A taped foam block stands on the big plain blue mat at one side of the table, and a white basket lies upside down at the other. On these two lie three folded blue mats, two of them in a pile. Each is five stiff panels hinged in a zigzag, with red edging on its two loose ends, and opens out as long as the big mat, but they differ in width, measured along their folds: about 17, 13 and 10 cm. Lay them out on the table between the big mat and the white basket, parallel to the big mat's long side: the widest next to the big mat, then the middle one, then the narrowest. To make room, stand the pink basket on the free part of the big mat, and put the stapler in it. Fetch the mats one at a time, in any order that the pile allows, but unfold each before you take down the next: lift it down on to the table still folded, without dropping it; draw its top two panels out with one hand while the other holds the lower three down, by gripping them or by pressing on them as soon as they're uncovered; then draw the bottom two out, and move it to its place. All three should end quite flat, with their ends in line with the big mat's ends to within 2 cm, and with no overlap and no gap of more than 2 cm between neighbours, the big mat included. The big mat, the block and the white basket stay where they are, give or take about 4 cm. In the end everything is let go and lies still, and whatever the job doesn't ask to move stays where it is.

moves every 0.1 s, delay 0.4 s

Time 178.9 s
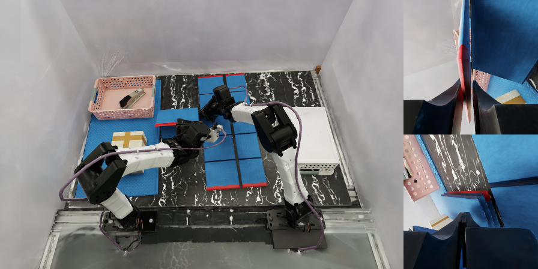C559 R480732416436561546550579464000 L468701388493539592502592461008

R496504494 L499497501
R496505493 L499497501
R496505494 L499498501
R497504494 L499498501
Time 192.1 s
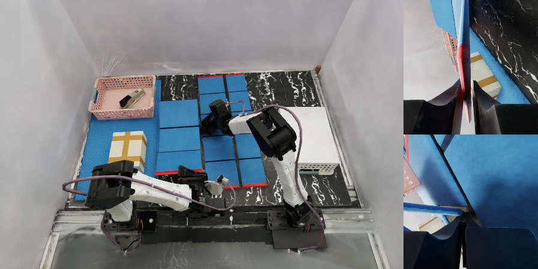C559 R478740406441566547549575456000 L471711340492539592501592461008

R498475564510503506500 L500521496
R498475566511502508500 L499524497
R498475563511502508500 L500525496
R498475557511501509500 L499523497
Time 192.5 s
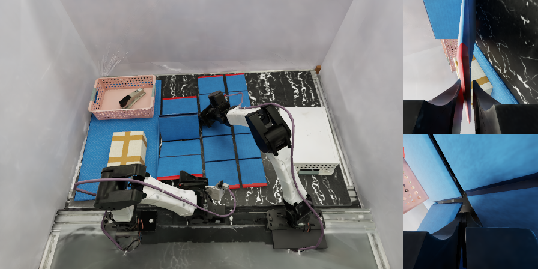C559 R477740418442566547549575456000 L471716338492538592501592462008

R499469553513501512500 L500525496
R501462550516501515500 L501527496
R509450539515501515500 L502522496
R516438531515501514500 L502515496
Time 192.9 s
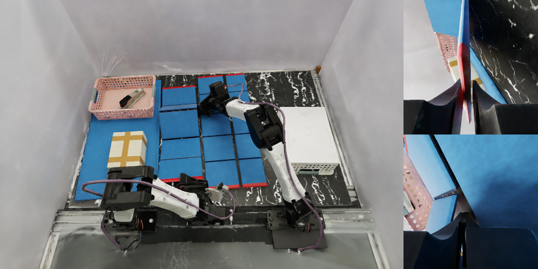C559 R477740434440561551546579459000 L471722338492538592501592462008

R515436525514501512500 L501508496
R515425516514500511500 L501505497
R511426514514500509500 L500504497
R507427513514500509500 L499504498
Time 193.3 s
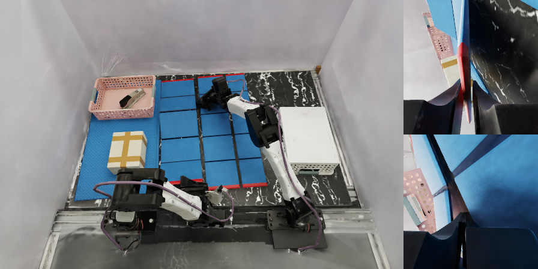C559 R479740442436556553541583461000 L471727338491538592502592462008

R501427516516499509500 L499504498
R496429516516499510500 L499503499
R495429516516499510500 L499503499
R495429516516499510500
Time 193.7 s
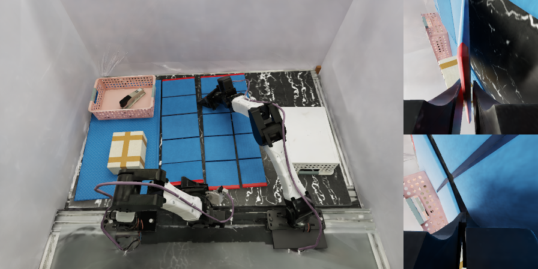C559 R484739442437557553539582459000 L471728337492539592503592461008

R495430517516499509500
R501423510515498509500
R505425503513497508500
R504442500510497506500
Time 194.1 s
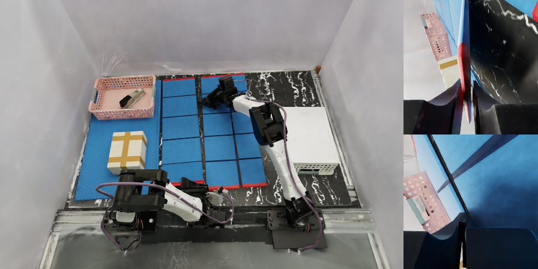C559 R484738442437556553539583460000 L471728337492539592502592461008

R504460493507497504500
R501479488504497502500
R500491483501496501500
R500489486502497501500
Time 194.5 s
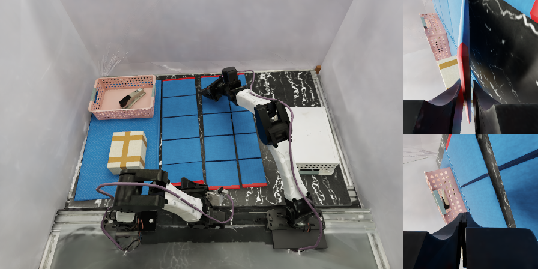C559 R486718444433546558534589469000 L471729337492539592502592461008

R499484490503497501500
R499483492504497501500
R498484493504497501500
R499489492503497501500
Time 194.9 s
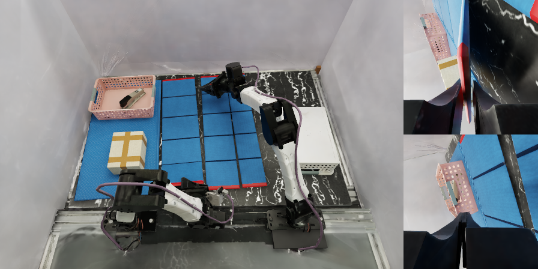C559 R488714440432546557534589468000 L471729337492539592502592461008

R499492492502498500500
R500493493
R499494495502498500500
R498495497502498501500
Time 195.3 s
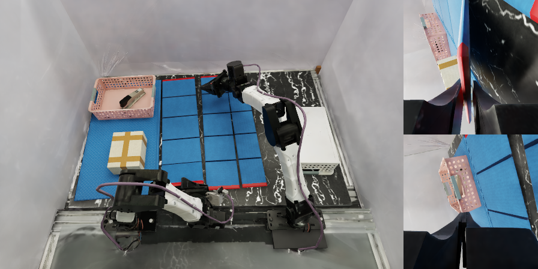C559 R488709438431545557534589470000 L471729337492539592502592461008

R498498498
R498500498
R498500499
R498499499
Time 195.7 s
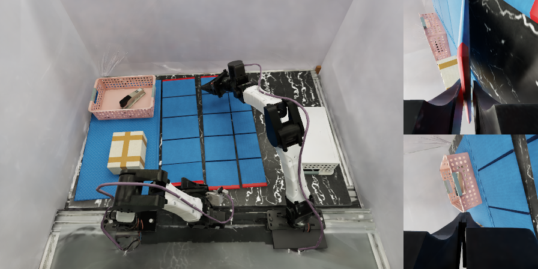C559 R489707437431544557534590471000 L471729337492539592502592461008

R498499500
hold
R499498501
R499498501
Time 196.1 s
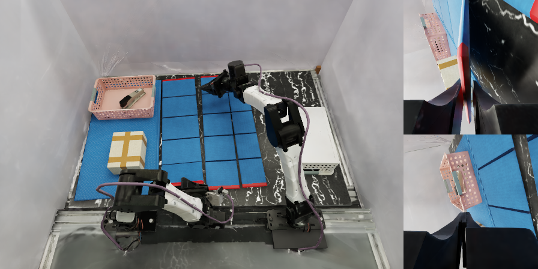C559 R488707436431545556534590471000 L471729337492539592502592461008

R499499501
hold
hold
hold
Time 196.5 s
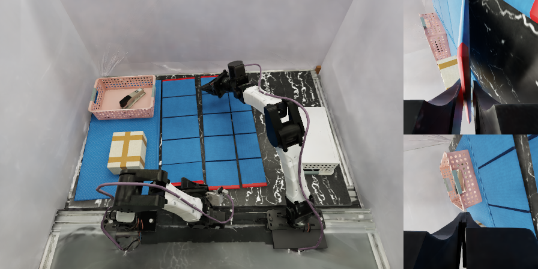C559 R488707436430544556534590472000 L471729337492539592502592461008

hold
hold
R509508497498495495500 L499499500
R519515495496490490500
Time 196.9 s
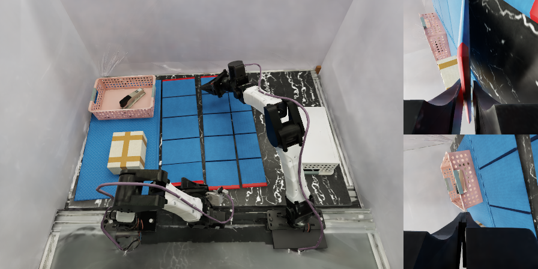C559 R488707436430543557533590473000 L471729337492539592502592461008

R530523491494486486500 L499499501500501500493
R538527491492483484500
R540537487490482483500
R539550481487481482500
R529552478486484485500 L502498501
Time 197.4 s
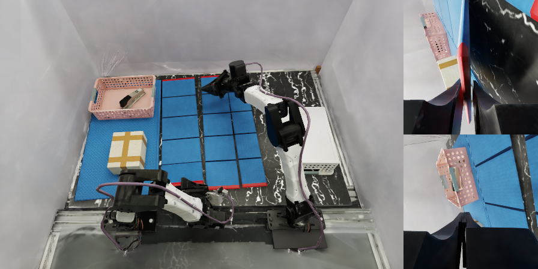C559 R492707435429547552540588475000 L471729337492539592502592461008

R528553475485484486500 L502498501
R530549474485484486500 L503498500
R529541478487486488500 L504498500500501497493
R532540478488487489500 L504497500500501497493
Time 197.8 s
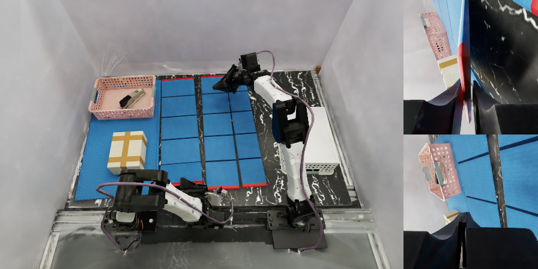C559 R504711436430558542555581481000 L470729337492539592501592461008

R531539477487488490500 L503498501
R527536477488488491500 L502499500
R522533479488489492500
R516529479488492494500
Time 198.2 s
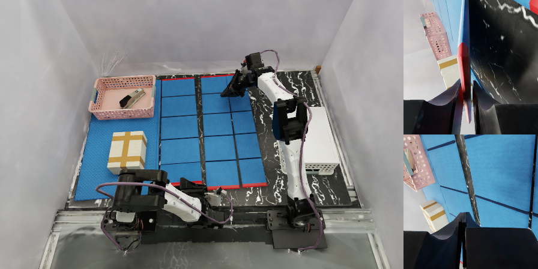C559 R513719432433568531566573483000 L470729337492540591501592460008

R510528482489494496500
R505528484490497497500
R503527488491498498500
R502528490492499499500
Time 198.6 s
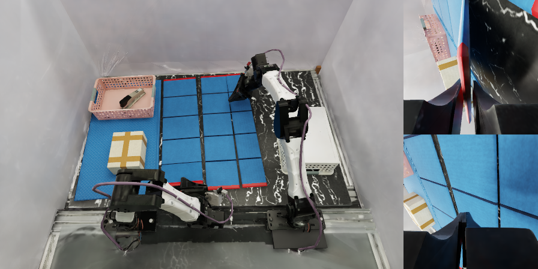C559 R520724430436574522573567488000 L471728337493540591502592460008

R502531490491500499500
R502533490491500499500
R502533491491500499500
R502529492492500499500
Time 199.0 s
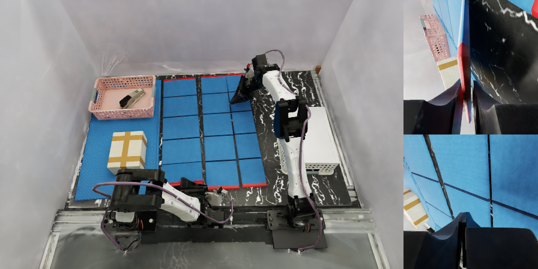C559 R521725428437575520574566489000 L471729337493540591502592460008

R502528492492500499500
R502526492492500499500
R501525491492500499500
R502525491492500499500
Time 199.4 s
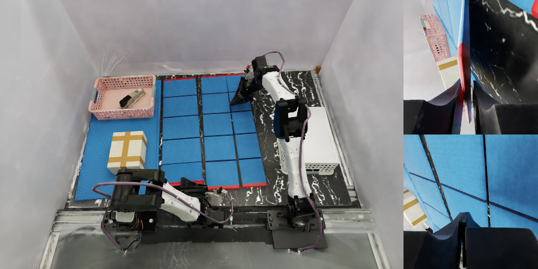C559 R521728428437575519574566489000 L471729337493540591502592460008

R502525491492500499500
R501523491492500499500
R501516492493500499500
R501506494496500500500
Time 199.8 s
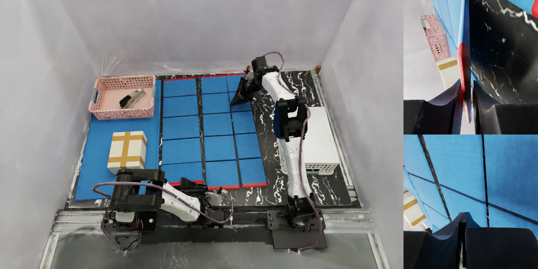C559 R521728428437575519574566489000 L471729337493540591502592460008

R501497497
R500493499
R500494500
R500494500
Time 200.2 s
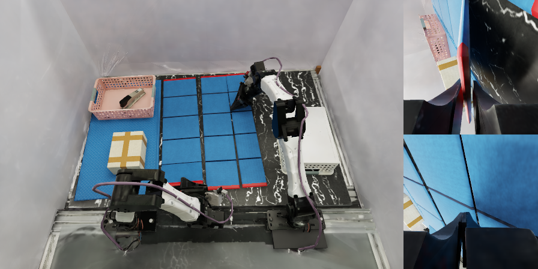C559 R522736426437577514575564484000 L471729337493540591502592460008

R500493501
R500494501
R499494501
R499494501
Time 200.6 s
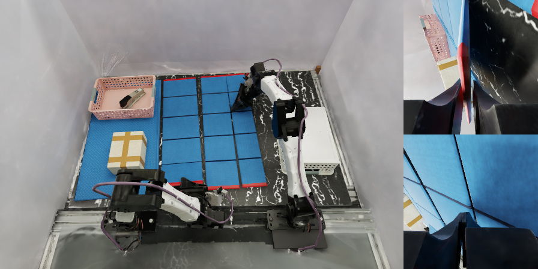C559 R522736425438577513575564484000 L471729337493540591502592460008

R499494501
R499494501
R499494501
R499495501
R499495501
R499495501
R499496501
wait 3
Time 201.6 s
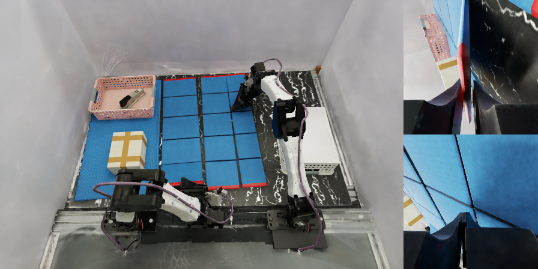C559 R522735426437577513575564484000 L471729337493540591502592460008

R500502500
R500506500
R499509501
R499511501
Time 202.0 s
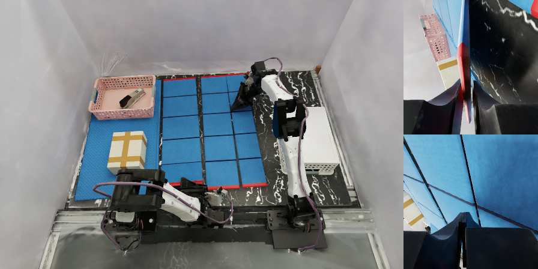C559 R522734426437577514575564484000 L471729337493540591502592460008

R499510502
R499513502
R498514502
R498512502
R498511502
R498510501
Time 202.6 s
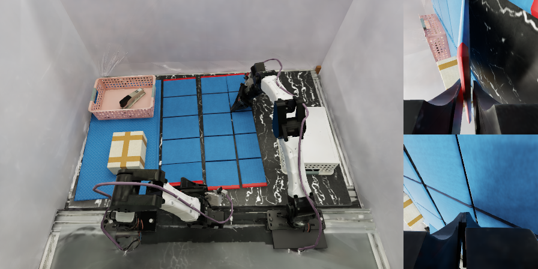C559 R522736425437577513575564484000 L471729337493540591502592460008

R498508501
R498508501
R498508501
R499508501
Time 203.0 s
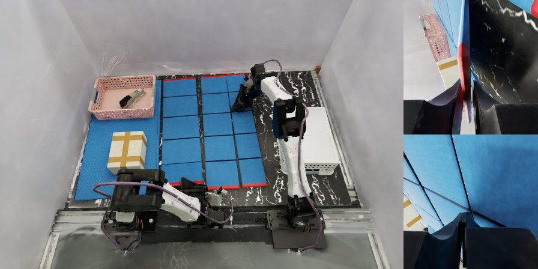C559 R522737426437576514575565485000 L471729337493540591502592460008

R500508500
R500508500
R500508499
R500508499
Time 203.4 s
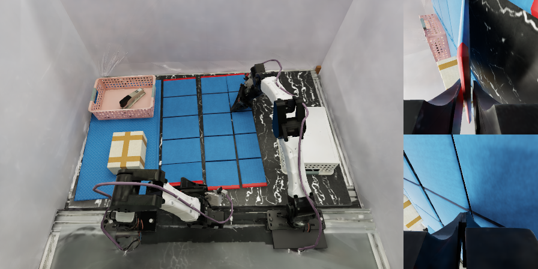C559 R522737426437576515575565485000 L471729337493540591502592460008

R500508499
R500507499
R500504499
hold
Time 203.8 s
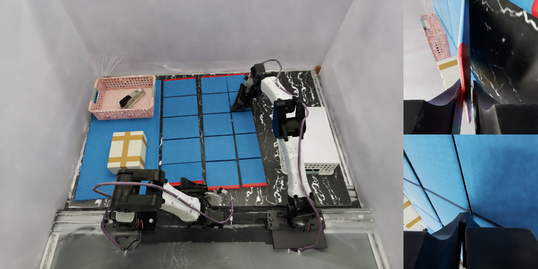C559 R522737426437576515575565486000 L471729337493540592502592460008

hold
hold
R499501500
R497502500
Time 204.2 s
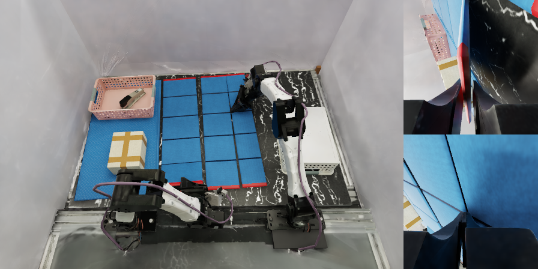C559 R521739426436576514574565485000 L471729337493540592502592460008

R494502500
R493502500
R492502500
R493502500
R494501500
R495501500
R495501500
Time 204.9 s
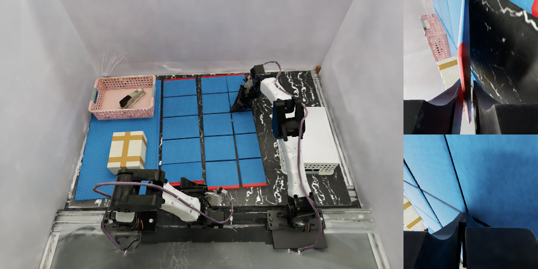C559 R521739426436576514574565484000 L471729337493540592502592460008

R495501500
R496501500
R497501500
R498501500
R498501500
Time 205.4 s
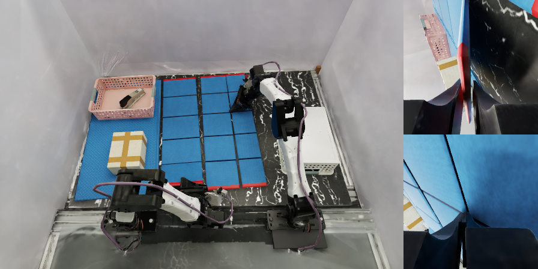C559 R520739426436576514574565483000 L471729337493540592502592460008

hold
hold
hold
hold
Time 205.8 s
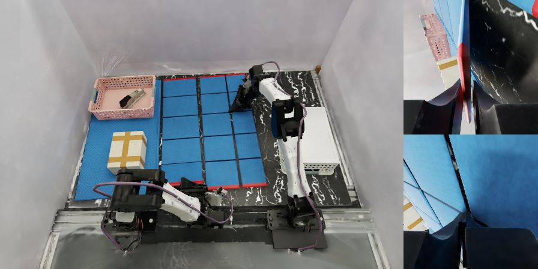C559 R520739426436576514574565484000 L471729337493540592502592460008

hold
hold
hold
R499500499
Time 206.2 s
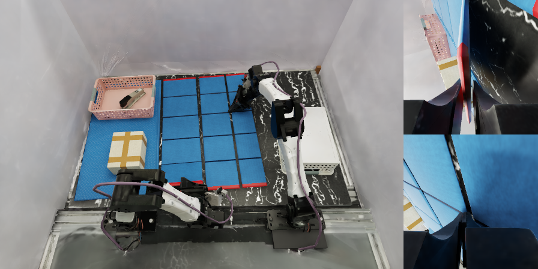C559 R519739426437576514574565484000 L471729337493540592502592460008

R498499499
R498499499
R499499499
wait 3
R500484499 L500501500500500500521
R500469499 L500502500500500500521
R501460499 L500503500500500500519
R502449499 L502505492
R505445498 L503506484
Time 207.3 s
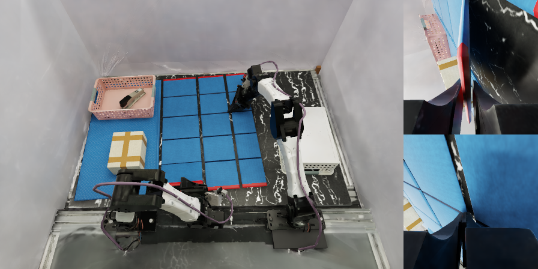C559 R519739426437577515575564484000 L471729337493540592502592460008

R509447486 L504509480
R512451475 L507510479498500496500
R514459464496501501500 L506511481498498495500
R512459474 L505509471497497495500
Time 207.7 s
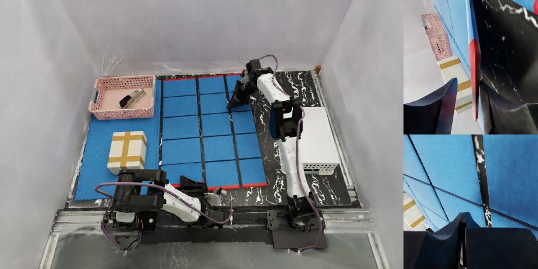C559 R517729427438577515576564486000 L469729336492539592498592461027

R509460490504501503500 L506507460496497495500
R507469499505501503500 L504505465496497495500
R507480499503501503500 L499490474495496496500
R507483499503501503500 L494478485495494497500
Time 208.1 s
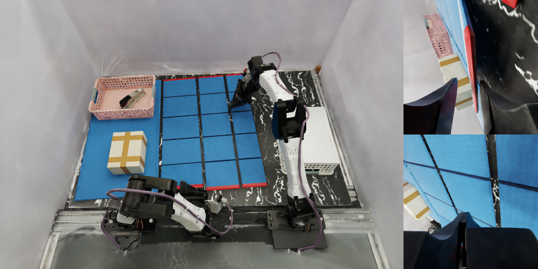C559 R519722418439579510577561481000 L471731331494536593497593464027

R507482499503501503500 L495478490495493498500
R505480501504501503500 L498474494495494496500
R503480504505500503500 L499475497495495495500
R503486504504500503500 L498476499495496496500
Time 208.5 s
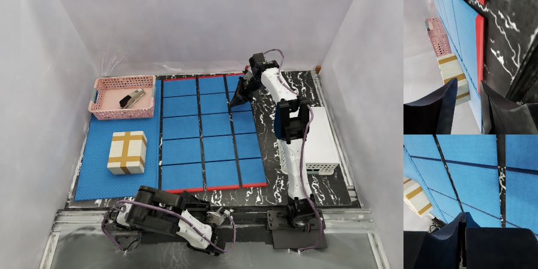C559 R519719418439579511577562482000 L472730323496535593496593464027

R501495503 L499478499495496496500
R499501502 L500481500495497496500
R498503500 L501484500495497497500
R498504499 L501486500495497497500
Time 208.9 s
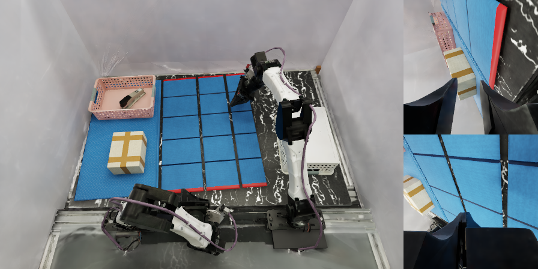C559 R520714418438577514576563484000 L472723323495535593497593464027

R498504499 L502487500496497497500
R499504499 L502487500496498497500
R499505499 L502487500496498497500
R499504499 L502488500496498496500
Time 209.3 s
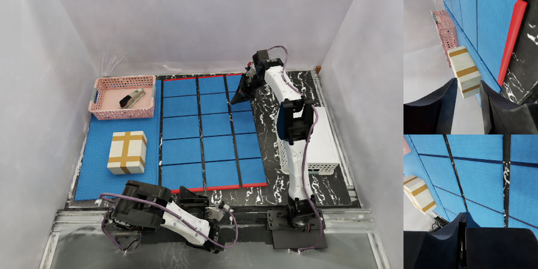C559 R520713418437576515575565485000 L472719323494536593498593464027

R499504499 L502491499496498496500
R500504499 L503493499496498496500
R500504499 L503495498496498496500
R500504499 L503495498496498496500
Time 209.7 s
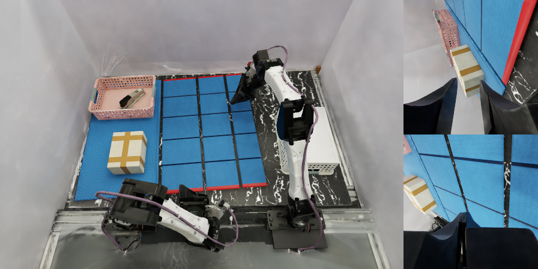C559 R520713418437576515575565485000 L471716324494536593498593463027

R500504499 L503495498496498496500
R500504500 L502496498496498496500
R501503500 L500499498497498498500
R500503500 L498502498
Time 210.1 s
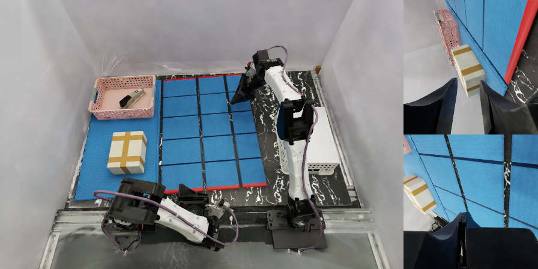C559 R520713418437576515575565485000 L472716324494537593498593463027

R500503500 L498504499
R500503500 L499503499
R500503500 L500502499
R501503500 L500502500
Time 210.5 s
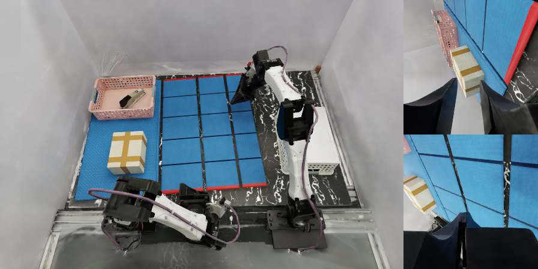C559 R520713418437576515575565485000 L472714324494539592502592461027

R501502500
hold
hold
hold
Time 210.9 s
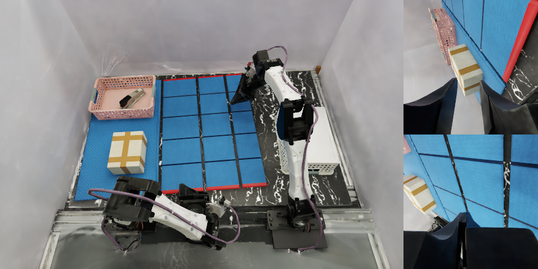C559 R520713418437576515575565485000 L472714324493540591502592460027

hold
hold
hold
hold
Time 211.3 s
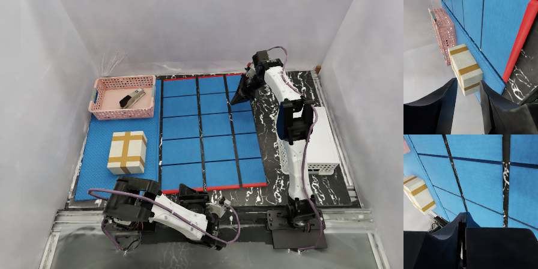C559 R520714418437576514575565485000 L472714324493540591502592460027

hold
hold
hold
hold
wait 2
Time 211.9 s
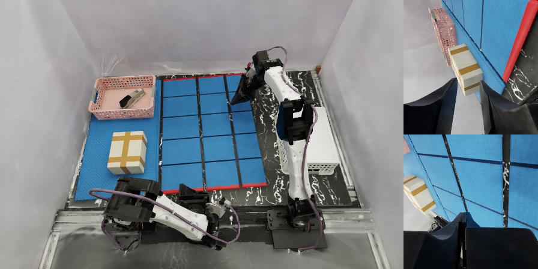C559 R520714418437576514575565485000 L472715324493540591501592460027

hold
hold
hold
hold
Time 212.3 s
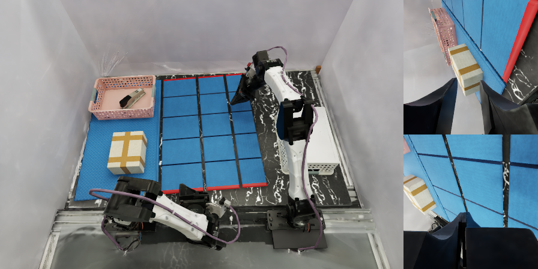C559 R520714418437576514575565485000 L472715324493540591501592460027

done
